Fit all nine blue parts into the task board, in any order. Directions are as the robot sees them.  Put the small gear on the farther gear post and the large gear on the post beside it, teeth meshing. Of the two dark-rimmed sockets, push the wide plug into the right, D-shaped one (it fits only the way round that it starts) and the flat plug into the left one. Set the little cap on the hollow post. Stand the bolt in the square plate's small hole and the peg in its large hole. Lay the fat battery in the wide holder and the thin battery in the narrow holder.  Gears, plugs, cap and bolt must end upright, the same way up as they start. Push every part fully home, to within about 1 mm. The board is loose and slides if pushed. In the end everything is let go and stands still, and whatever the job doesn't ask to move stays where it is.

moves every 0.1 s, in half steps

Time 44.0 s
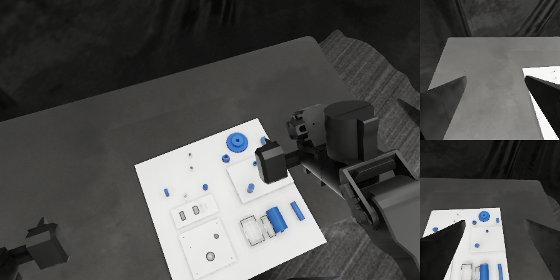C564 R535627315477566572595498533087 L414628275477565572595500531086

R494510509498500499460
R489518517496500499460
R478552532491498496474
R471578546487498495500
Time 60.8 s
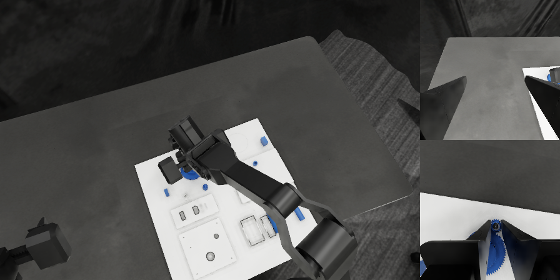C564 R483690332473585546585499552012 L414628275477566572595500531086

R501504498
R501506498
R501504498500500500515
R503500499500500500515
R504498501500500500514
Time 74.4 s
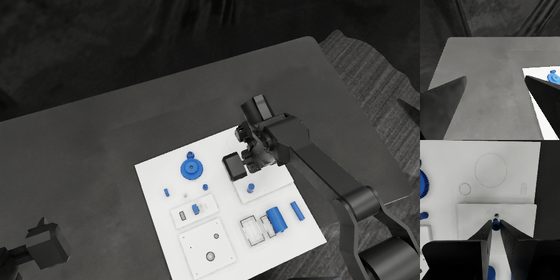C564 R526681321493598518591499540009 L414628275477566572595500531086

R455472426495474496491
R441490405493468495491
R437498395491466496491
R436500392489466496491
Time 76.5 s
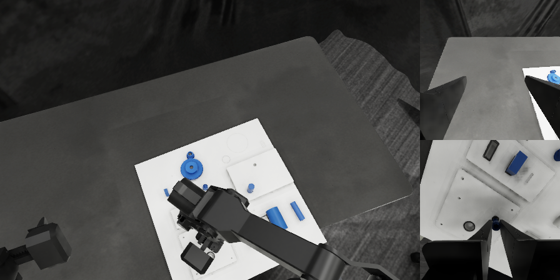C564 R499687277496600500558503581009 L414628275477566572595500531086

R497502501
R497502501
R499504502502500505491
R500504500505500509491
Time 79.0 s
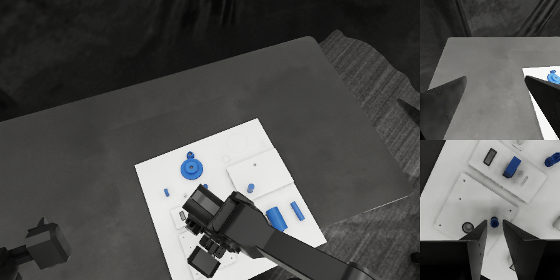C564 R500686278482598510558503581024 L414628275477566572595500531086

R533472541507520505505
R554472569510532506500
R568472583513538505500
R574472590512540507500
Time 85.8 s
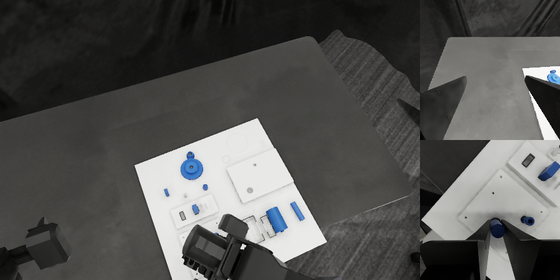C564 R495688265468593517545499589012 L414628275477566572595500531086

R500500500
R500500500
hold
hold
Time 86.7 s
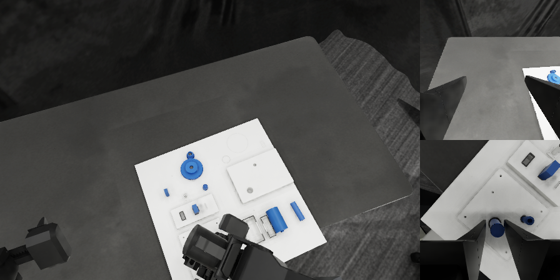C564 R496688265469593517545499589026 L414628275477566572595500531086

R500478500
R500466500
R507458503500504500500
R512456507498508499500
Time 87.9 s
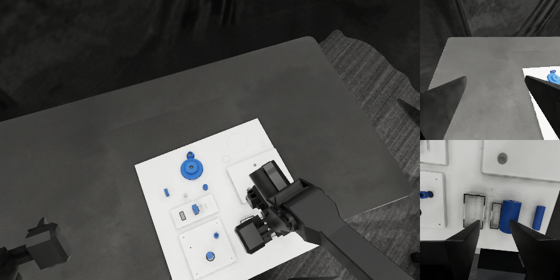C564 R532681283493599509588501548043 L414628275477566572595500531086

R547514521492522493500
R527516513495514496500
R507510505
R501504503
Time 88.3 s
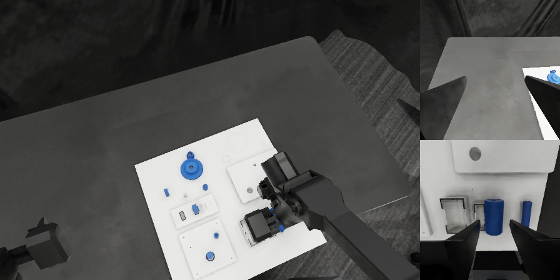C564 R538684286498600506593500537043 L414628275477566572595500531086

hold
hold
hold
R500516500
R498532499
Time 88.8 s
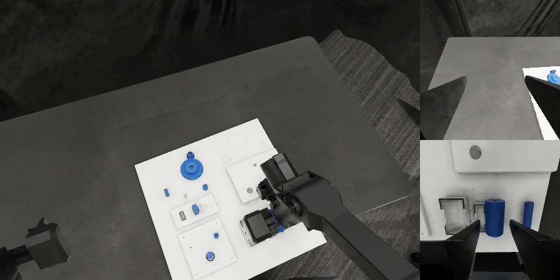C564 R538685286498600506593500537043 L414628275477566572595500531086

R500530500
R499520502
R499512502
R500506500
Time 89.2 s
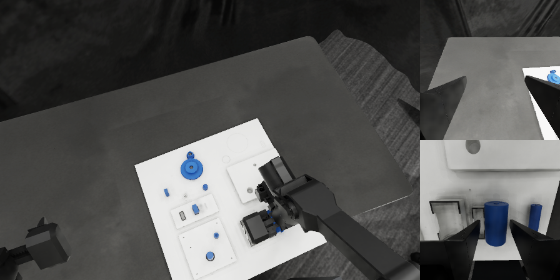C564 R538690286498600506593500537043 L414628275477566572595500531086

R500502500503500499460
R500500500501500498460
R500500500500500500470
R499498502500500500472
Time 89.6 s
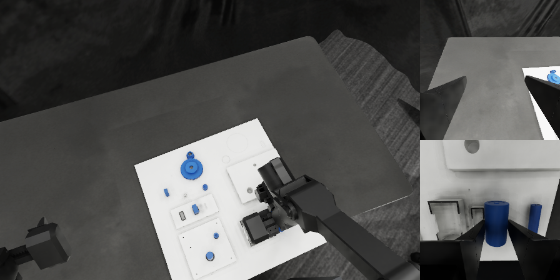C564 R538690286498600506593499537029 L414628275477566572595500531086

R500500500500500500472
R500500500502500501472
hold
hold
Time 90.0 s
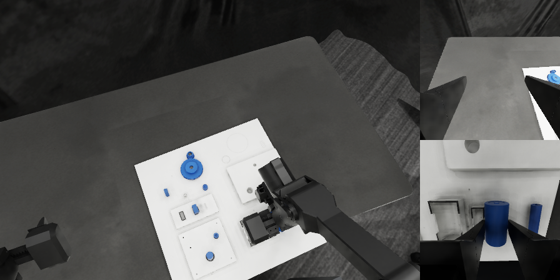C564 R538690286498600507593499537029 L414628275477566572595500531086

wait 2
R498484499
R499470497
R471464491498500499490
R444466478494500500490
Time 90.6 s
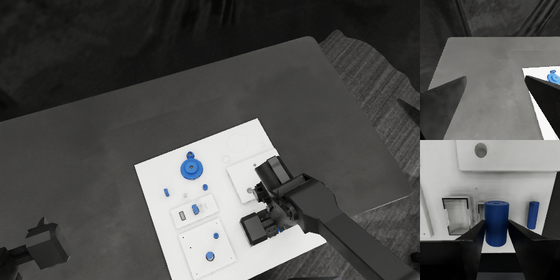C564 R534685284499600506593499538029 L414628275477566572595500531086

R428474471494500500490
R427482468494500500490
R448498479
R471510491
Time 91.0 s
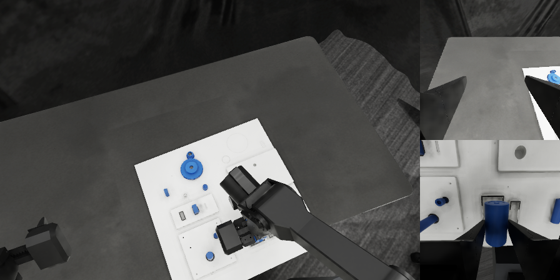C564 R523682279499600502593500537029 L414628275477566572595500531086

R493510497
R496504499
hold
hold
R499504502498502499490
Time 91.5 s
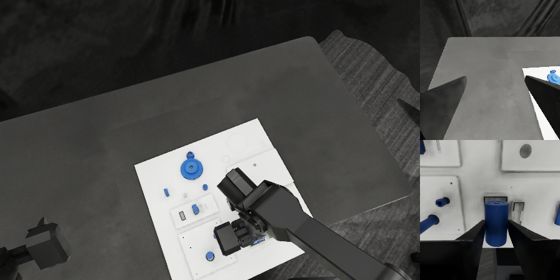C564 R522683279499600502593500538029 L414628275477566572595500531086

R501506503
R502506501
R500506500
R499506502
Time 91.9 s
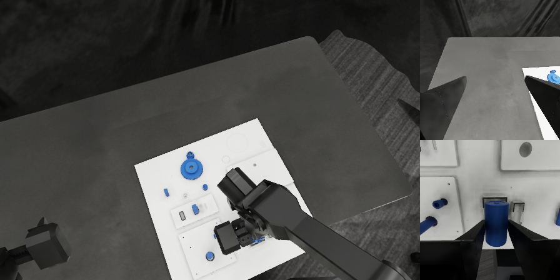C564 R522684279500600502593499537029 L414628275477566572595500531086

R499504504
R499504504
hold
R499502502
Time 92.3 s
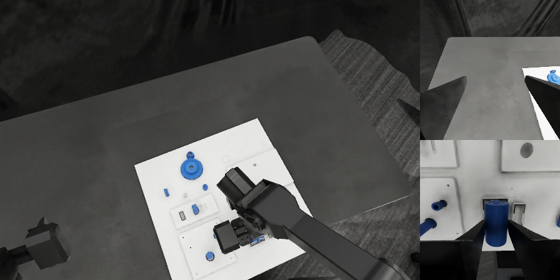C564 R522685280500600502593499537029 L414628275477566572595500531086

R499504502503500499490
R500506500506500500490
R501508498506500502490
R500508500506500502490
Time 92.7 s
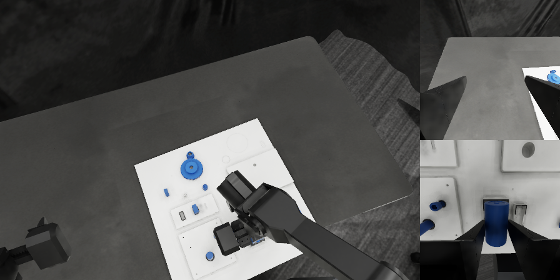C564 R522686279499600504593499537029 L414628275477566572595500531086

R500508500
R500508500504500501490
R500506500
R500506500
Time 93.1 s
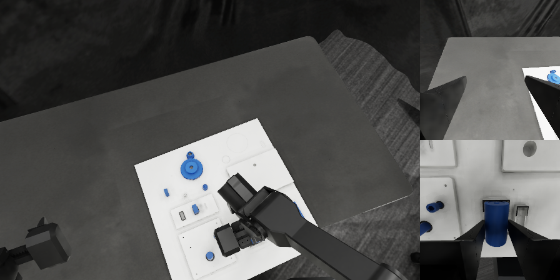C564 R522688279499600506593499537029 L414628275477566572595500531086

R500508500
R500510500
R500506500
hold
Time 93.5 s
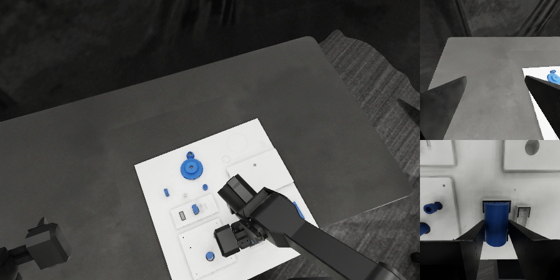C564 R522689279498600507593499537029 L414628275477566572595500531086

hold
hold
R502500501500500500517
R504498501498500499517
R502496501500500500516
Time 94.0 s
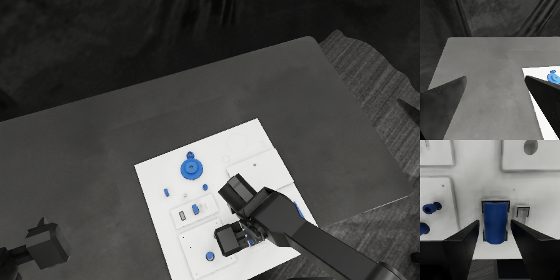C564 R522689280499600506593499537045 L414628275477566572595500531086

R502494501
R500484500
R500474500
R519468507
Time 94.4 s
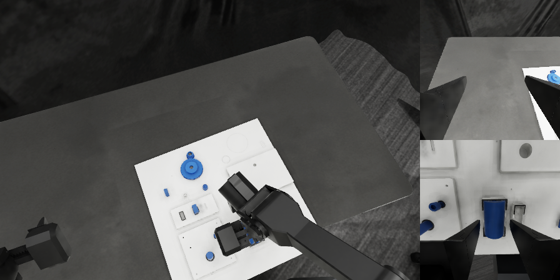C564 R523685280499600506593499537044 L414628275477566572595500531086

R535472514
R569482528500496500482
R592490535501494498482
R605500538501496498492
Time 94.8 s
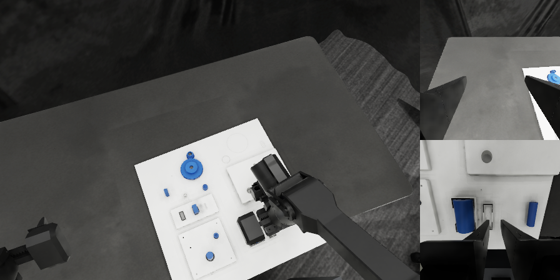C564 R537682285499600506592499539023 L414628275477566572595500531086

R602504537501496498509
R582518531
R561526525500496500500
R530528512
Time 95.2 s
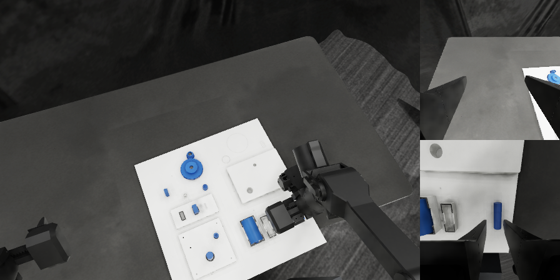C564 R552686291498600506592499540024 L414628275477566572595500531086

R511524504
R502514501
R500506500
hold
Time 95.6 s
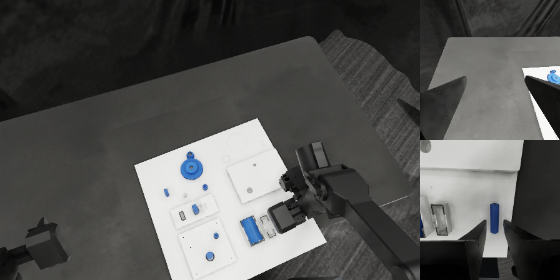C564 R552688291498600506591499541024 L414628275477566572595500531086

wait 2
R500506500
R498516499
R498518499
R500518500
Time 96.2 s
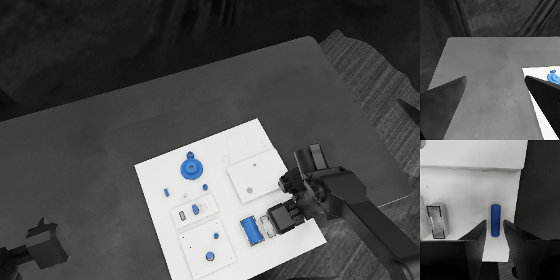C564 R552691291498600506591499541024 L414628275477566572595500531086

R499512502
R500506500
R500502500500500500475
R500502500500500500475
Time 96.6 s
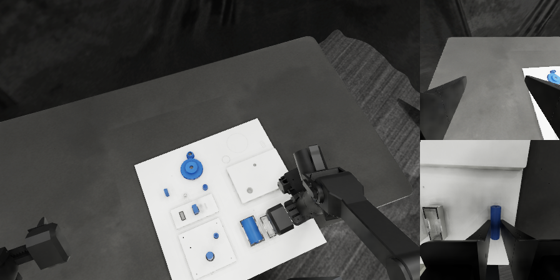C564 R552692291498600506591499541012 L414628275477566572595500531086

R500500500500500500487
R501500498500500500489
R501500498500500500489
R500500500500500500489
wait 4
R493488495
R485478494498500499490
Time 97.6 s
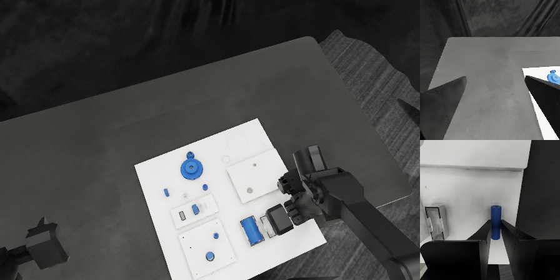C564 R551691291498600506591499541011 L414628275477566572595500531086

R451472478496502500490
R422472464496504500490
R414478461496504500490
R422484464496504499490
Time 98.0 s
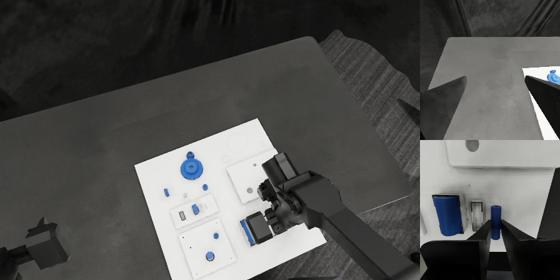C564 R538686284499600502592500539011 L414628275477566572595500531086

R449498477
R470510488498500499490
R491510496
R496502499
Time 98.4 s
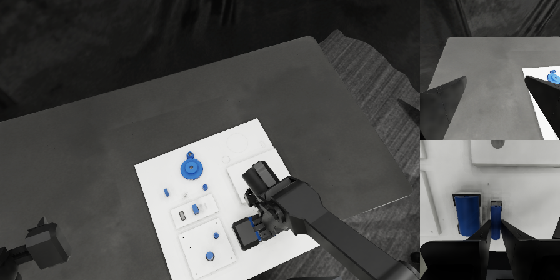C564 R532687282500600501592500539011 L414628275477566572595500531086

R500500500
hold
R501502503500502500490
R501506503
R501508503
R499506502
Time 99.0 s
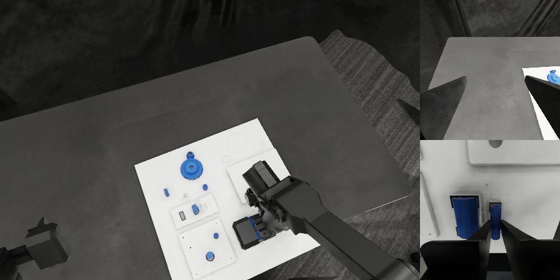C564 R532688282500600501593500538011 L414628275477566572595500531086

R499506502
R499504502
R499502502
R499502502
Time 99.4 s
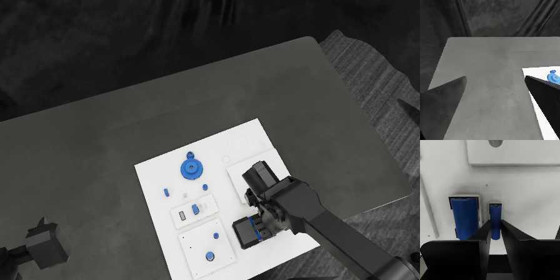C564 R532689282500600501593500538011 L414628275477566572595500531086

R499502504504502501490
R499502504
R499504502506500502490
R501506498506500502490
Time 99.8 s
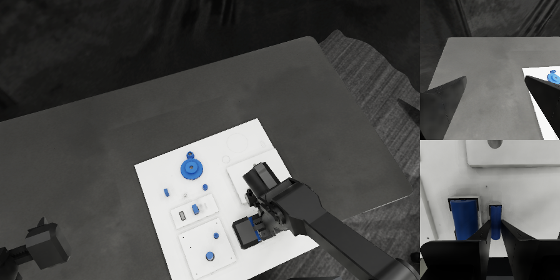C564 R532690282499600503593500537011 L414628275477566572595500531086

R500506500506500502490
R500506500506500502490
hold
hold
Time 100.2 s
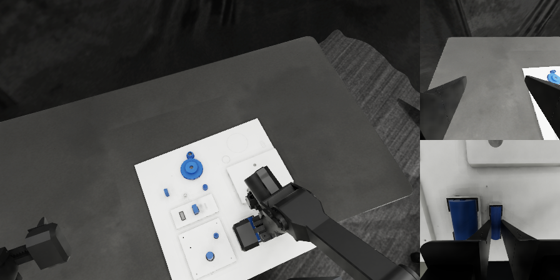C564 R532691282498600507593500537011 L414628275477566572595500531086

hold
hold
R502500501500500500514 L513504505498502499460
R502500501500500500511 L525508512496506500460
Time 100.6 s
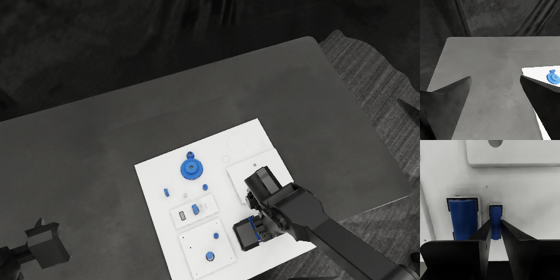C564 R532691282498600507593500537019 L416628275478566572596500529061

R502496501500500500510 L552526525494514500460
R500494500500500500495 L572544535489518500475
R500478500 L590562545487522499500
R500464500 L597566548485522500500
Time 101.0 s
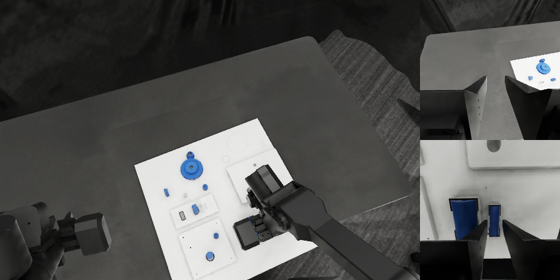C564 R532688283497600507593500537022 L431638283487572569599502517025

R519440507507500503529 L601570549485524500500
R537426515515502506529 L602570547485524500500
R567412531525502508517 L599568549485524500500
R588410540529502509500 L601566549485526500500
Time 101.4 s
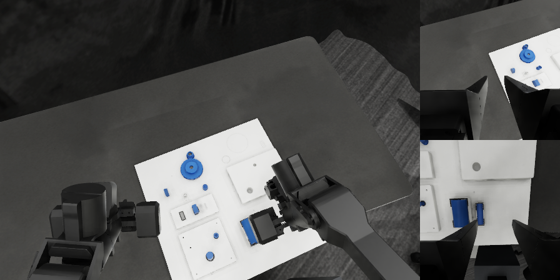C564 R539675286495599516594500535051 L449650291497578563600503501024

R597408543532500511500 L601564549487526501500
R597408543532500511500 L603566550487526499500
R595408543531500508500 L603566548485526500500
R593412542529500508500 L603568548485526500500
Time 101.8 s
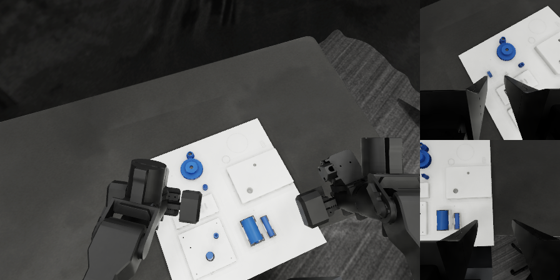C564 R561655295487591539594499534050 L472666302508585553598502482024

R578428536525500508500 L600564547487524501500
R565442531521500506500 L596564545487524501500
R542472519513500505500 L578554536489520500500
R526494510507500503500 L562546527489518500500
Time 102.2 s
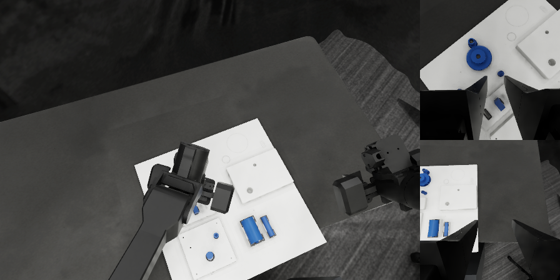C564 R573646300483584551594499534050 L489679310515589543594500467024

R509504506 L536536519494510500500
R503502503 L518526509497506501500
L505514504
L501506503
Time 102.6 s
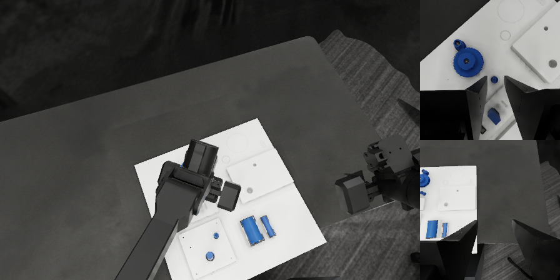C564 R573646301483584552594499534050 L493683312517590540593499463024

hold
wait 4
L500514500
L499530502498502499500
L499540502
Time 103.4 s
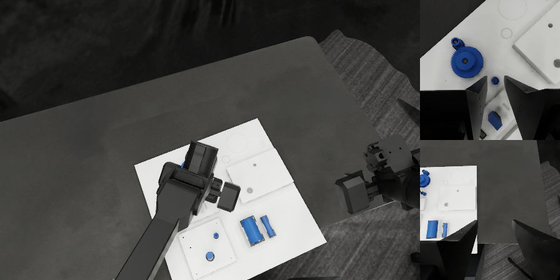C564 R573646301482584551594499534050 L493687312517590540593499463024

L499542504
L500532500
L500522500
L500512500
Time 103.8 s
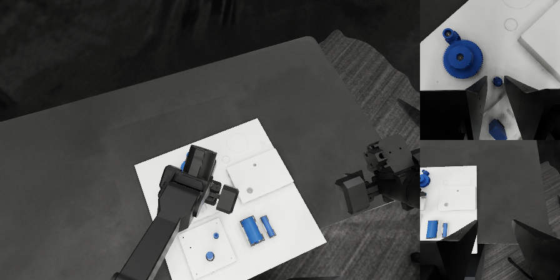C564 R573646301482584551594499534050 L493692312517590539593499462024

L500506500
L500504500500500500476
L500500500500500500476
L500500500500500500489
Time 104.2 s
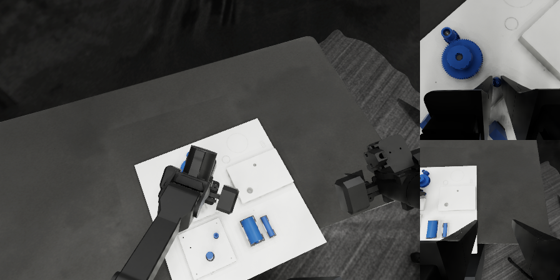C564 R573646301482584551594499534050 L493693312517590540593499462010

L500500500500500500491
L500500500500500500491
L500500500500500500491
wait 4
L497490497503500499491
L493480495503498499491
L470472484508494497491
